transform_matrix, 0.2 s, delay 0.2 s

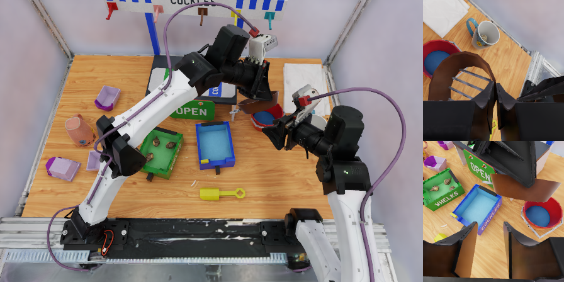R 242 -208 261, 72 63 -30, 64 -77 -9, 36. L 329 -207 279, 16 -88 -45, -77 -39 50, 4. Camera -112 -39 855, 46 -1 -89, 0 -100 2
right matrix: 0.282 0.636 0.719 0.242 0.125 -0.767 0.629 -0.208 0.951 -0.087 -0.296 0.261; gripper: 0.036
left matrix: 0.620 -0.769 0.156 0.329 -0.270 -0.395 -0.878 -0.207 0.737 0.502 -0.452 0.279; gripper: 0.004

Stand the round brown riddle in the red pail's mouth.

right matrix: 0.282 0.633 0.720 0.242 0.124 -0.769 0.627 -0.209 0.951 -0.088 -0.296 0.261
left matrix: 0.022 -0.968 0.251 0.348 -0.415 -0.237 -0.878 -0.260 0.909 -0.085 -0.407 0.237; gripper: 0.000
